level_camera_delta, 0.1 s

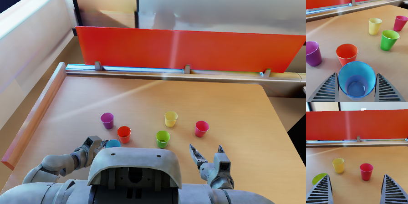R 250 733 410, 1 39 92, 100 2 -2, 119. L -171 853 467, 46 64 61, 79 0 -61, 87. Camera 959, 2 74 68, 100 -3 0

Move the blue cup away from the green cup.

R497503507499499500493 L460502512500496499489
